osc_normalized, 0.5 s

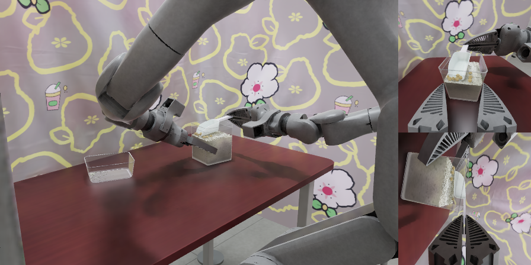R 449 -295 139, 99 -15 -8, 10 16 98, 6. L 472 -171 53, -8 -86 -50, -100 9 0, 106. Camera -353 692 438, 67 -69 -27, -72 -70 0

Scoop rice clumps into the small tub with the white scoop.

[0.057, -0.008, -0.001, -0.005, 0.001, 0.123, 1.00, 0.000, 0.000, 0.000, 0.000, 0.000, 0.000, -0.09]
